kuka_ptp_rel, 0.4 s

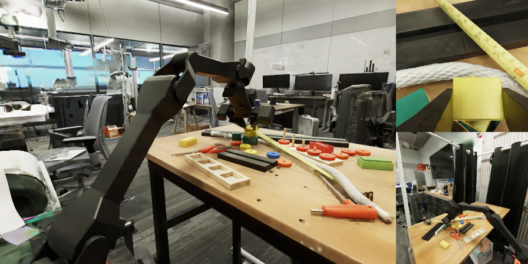R joints 15 133 129 -44 0 0, 588 161 63, 65 18 -74, 26 -97 0, 29. Camera -13 -295 210, 61 76 -22, 77 -63 -2

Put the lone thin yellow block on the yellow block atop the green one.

PTP_REL {A1 0.00, A2 0.08, A3 0.70, A4 -0.62, A5 0.00, A6 -0.04}
GRIP(51.9)
